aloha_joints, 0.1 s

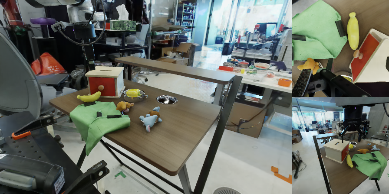R joints 13 30 15 -111 -20 140 64, 562 281 150, 6 -6 -100, 39 92 -3, 88. Camera 239 -348 323, 66 64 -40, 71 -71 3
[0.228, 0.524, 0.264, -1.935, -0.356, 2.452, 1.121, 0.99]

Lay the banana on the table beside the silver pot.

[0.241, 0.497, 0.269, -2.012, -0.418, 2.532, 1.076, 1.00]
